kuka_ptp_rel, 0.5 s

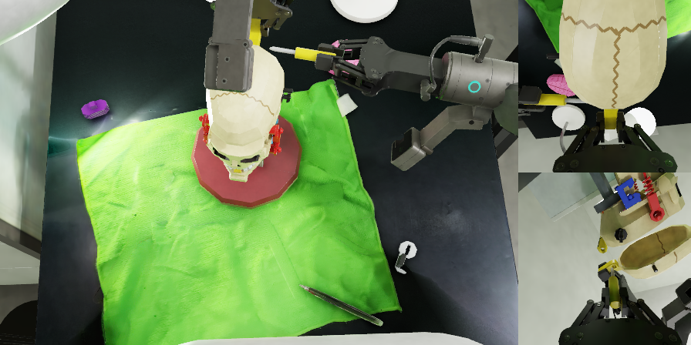R joints 69 55 -102 -85 -82 11 -51, 451 -67 255, 22 97 0, -87 20 45, 12. L joints -115 6 124 -66 -12 -50 -59, 488 13 265, 6 -6 -100, 19 98 -5, 14. Camera 105 19 891, 30 -1 -95, -3 -100 0

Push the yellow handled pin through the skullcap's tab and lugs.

R: PTP_REL {A1 -1.19, A2 -1.29, A3 -0.30, A4 2.46, A5 -0.14, A6 1.02, A7 -1.50}
R: GRIP(0.0)
L: PTP_REL {A1 0.45, A2 -0.45, A3 0.22, A4 -0.03, A5 0.61, A6 0.52, A7 0.05}
L: GRIP(0.0)
